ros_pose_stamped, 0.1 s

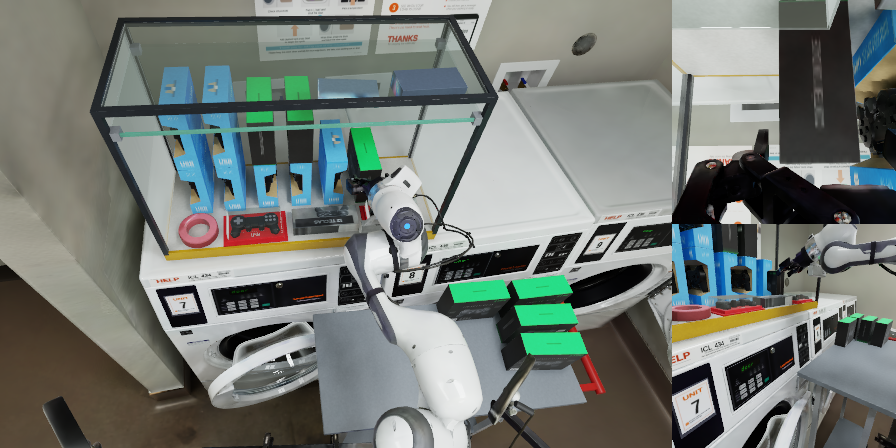R 771 -203 171, 85 6 -52, -7 100 0, 85. Camera 4 -12 1028, 58 -8 -81, -5 -100 7
pose: {position: {x: 0.7714, y: -0.2029, z: 0.1706}, orientation: {x: -0.030, y: 0.873, z: 0.019, w: 0.487}}
gripper: {position: 0.0852}

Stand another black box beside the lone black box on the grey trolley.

pose: {position: {x: 0.7843, y: -0.2059, z: 0.1674}, orientation: {x: -0.028, y: 0.869, z: 0.020, w: 0.493}}
gripper: {position: 0.0848}
